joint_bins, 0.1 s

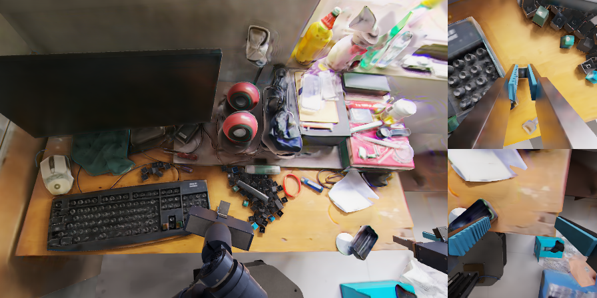R joints 119 -66 61 134 34 -129 -131, 301 -441 79, 29 -1 -96, -1 -100 1, 91. L joints -105 -110 146 -97 12 102 -30, 441 98 15, 37 -16 -92, -40 -92 0, 14. Camera 386 182 735, 32 -15 -93, -12 -99 12

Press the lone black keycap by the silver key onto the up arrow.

128 128 128 128 128 128 128 253 125 127 127 122 128 138 127 0
